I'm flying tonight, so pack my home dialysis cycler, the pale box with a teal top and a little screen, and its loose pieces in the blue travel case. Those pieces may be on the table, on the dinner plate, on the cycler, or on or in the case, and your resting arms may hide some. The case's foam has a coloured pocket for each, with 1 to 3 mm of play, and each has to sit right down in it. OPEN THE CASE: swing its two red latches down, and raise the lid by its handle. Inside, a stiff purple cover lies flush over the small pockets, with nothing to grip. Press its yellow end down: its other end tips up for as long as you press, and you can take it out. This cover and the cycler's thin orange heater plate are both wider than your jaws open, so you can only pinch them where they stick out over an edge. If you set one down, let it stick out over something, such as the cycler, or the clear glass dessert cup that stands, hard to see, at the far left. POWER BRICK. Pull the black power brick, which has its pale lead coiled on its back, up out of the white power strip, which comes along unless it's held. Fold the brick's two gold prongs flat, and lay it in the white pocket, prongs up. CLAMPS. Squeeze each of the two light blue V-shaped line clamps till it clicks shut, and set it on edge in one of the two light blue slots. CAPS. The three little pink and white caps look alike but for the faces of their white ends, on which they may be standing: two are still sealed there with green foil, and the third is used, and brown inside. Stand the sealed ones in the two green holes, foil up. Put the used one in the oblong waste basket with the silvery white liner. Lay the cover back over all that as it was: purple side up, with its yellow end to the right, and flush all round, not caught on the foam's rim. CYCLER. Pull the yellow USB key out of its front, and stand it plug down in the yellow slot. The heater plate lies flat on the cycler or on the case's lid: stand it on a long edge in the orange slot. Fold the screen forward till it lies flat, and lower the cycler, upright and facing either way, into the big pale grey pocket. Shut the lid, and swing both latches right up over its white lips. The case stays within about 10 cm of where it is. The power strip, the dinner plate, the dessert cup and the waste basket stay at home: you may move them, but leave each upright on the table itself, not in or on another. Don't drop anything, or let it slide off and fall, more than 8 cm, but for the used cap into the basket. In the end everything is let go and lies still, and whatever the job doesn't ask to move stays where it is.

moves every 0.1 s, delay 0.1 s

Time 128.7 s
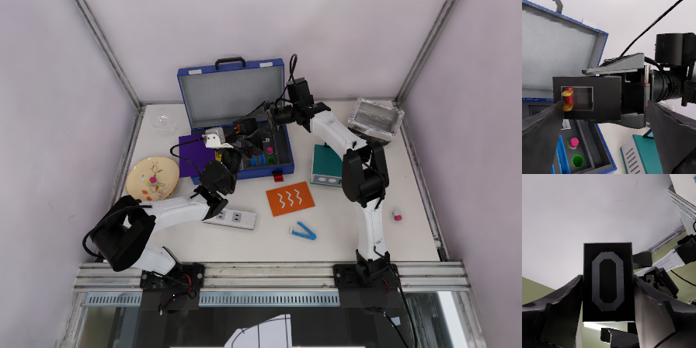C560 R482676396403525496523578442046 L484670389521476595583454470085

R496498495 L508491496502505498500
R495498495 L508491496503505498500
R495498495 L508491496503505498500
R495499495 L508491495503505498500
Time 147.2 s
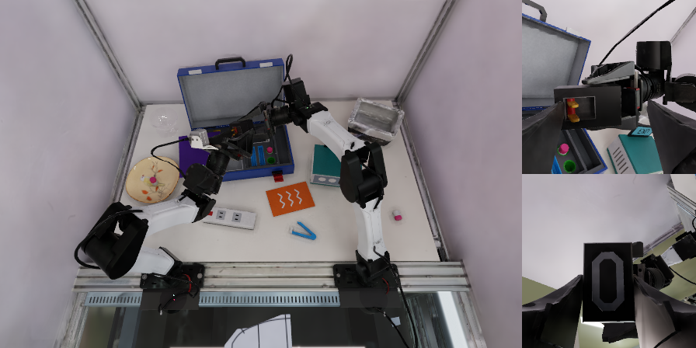C560 R479676394403525493524579444046 L479667387532467589573449454085

R504501504 L479512501500501497500
R503498504 L481513501
R502498503 L484513500
R502498502 L486512499498497499500
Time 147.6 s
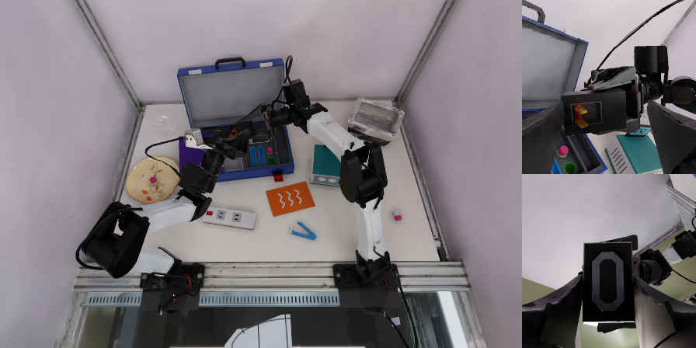C560 R480677393403525492525578442046 L477668388535465587570448451085

R502498502 L486511499498496499500
R501498502 L485512500498496499500
L485512500498496500500
L486510501498496500500
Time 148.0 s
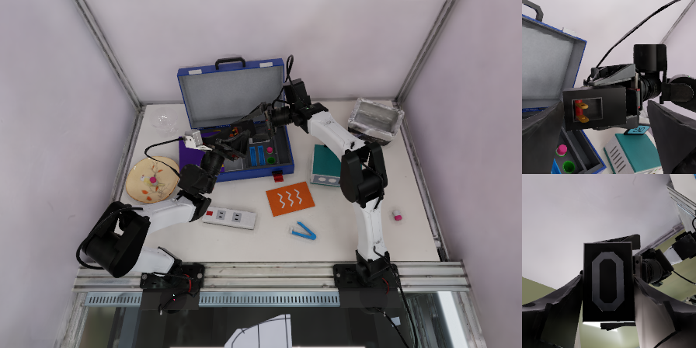C560 R480676394403525493524578443046 L477668388536464586569448450085

L490503501499497499500
L494498500
L496496499
L497496499
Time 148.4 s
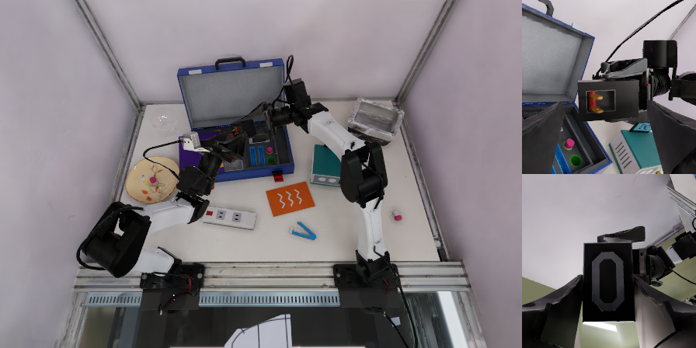C560 R480676394403525493524578443046 L474671388534467588570447453085

L497497500
L498498500
hold
hold
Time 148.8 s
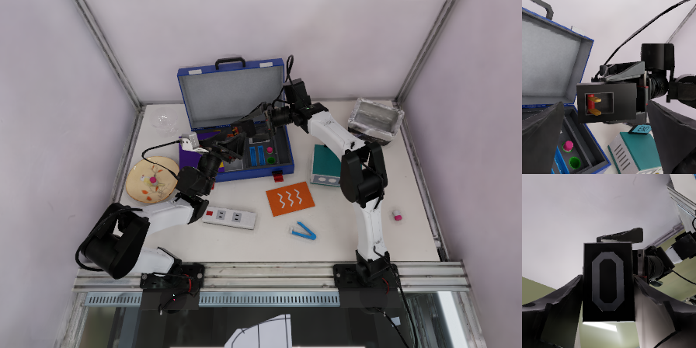C560 R480676394403525493524578443046 L473670388533465588570447452085

hold
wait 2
L508498494498494504500
L516495488496489508500
L519495489495488510500
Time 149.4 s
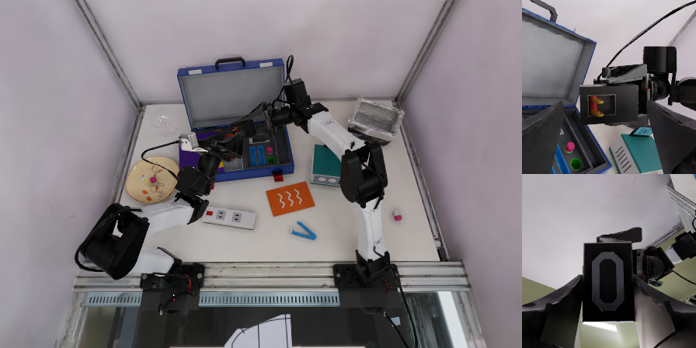C560 R480676394403525493524578443046 L473670387530466589571446455085

L518496495495488511500
L507500510496488509500
L502505516496490507500
L505507515497494506500
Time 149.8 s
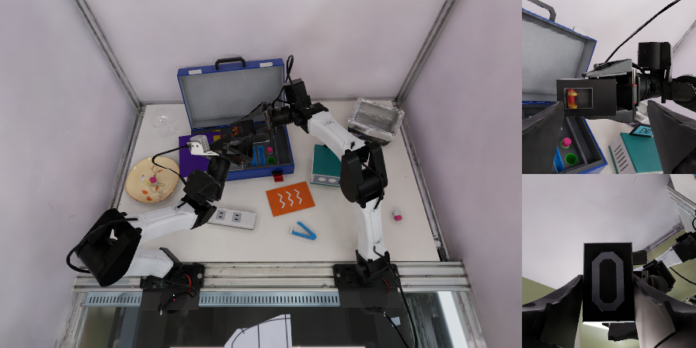C560 R480676394403525493524578443046 L478667383525469592577449462085

L509507513498498505500
L510503509499499505500
L509499506500500504500
L511494504
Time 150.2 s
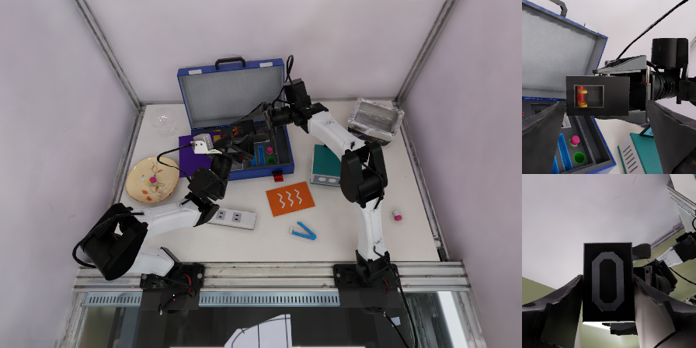C560 R480676394403525493524578443046 L478671386522472594580450466085

L515493503
L518492503
L519494504
L519496504500501503500
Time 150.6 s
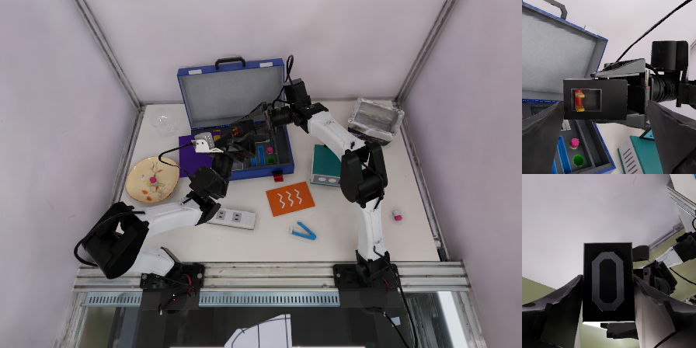C560 R480676394403525493524578443046 L479670386521472594580450467085

L518496506
L518497506
L518497506
L518497506500501503500
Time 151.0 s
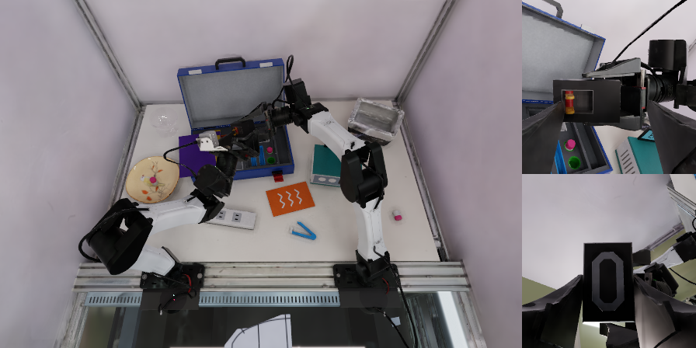C560 R480676394403525493524578443046 L482669387521472594580450467085

L520496505501502502500
L518496504501503502500
R499499499 L517496502501503502500
R498499498 L515496501501503502500
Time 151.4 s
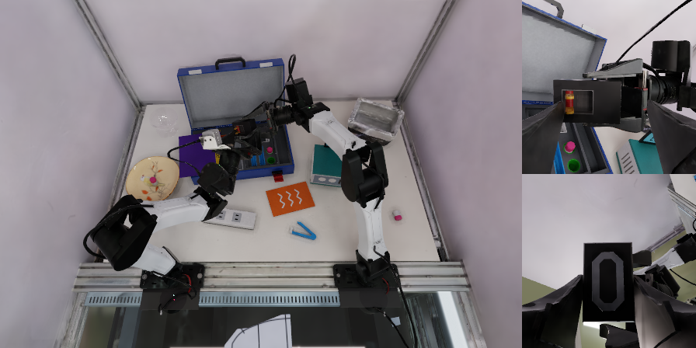C560 R481676395403525495523578442046 L483670389519473594581450469085

R498499497 L515496501501503502500
R498500497 L515496501501504502500
R498500497 L515497500501504502500
R498500497 L515497500501504502500
R497500496 L513496498501504501500
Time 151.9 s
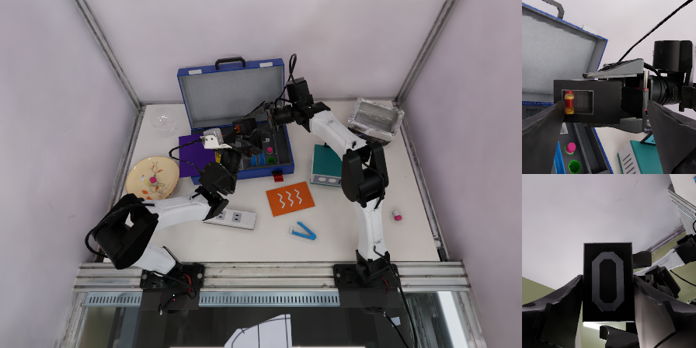C560 R482676396403525495523579443046 L484670390519473594582451470085

R496500495 L511496497501505501500
R496500494 L510496497501505500500
R496500494 L510496496501505500500
R496500495 L509496496501505500500
